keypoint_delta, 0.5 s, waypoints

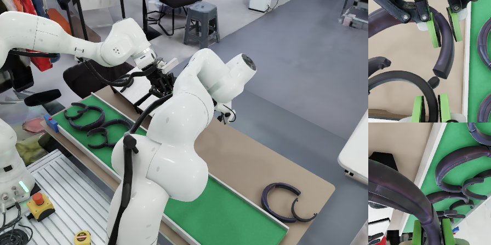R 13 827 947, -55 81 19, -43 -9 -90, 15. L -51 800 1014, 51 81 -30, -55 3 -84, 13. Camera 1051, 0 67 74, 100 0 0

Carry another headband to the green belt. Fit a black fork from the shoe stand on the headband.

R523544507430442478447439505 L468535501567448508551441485
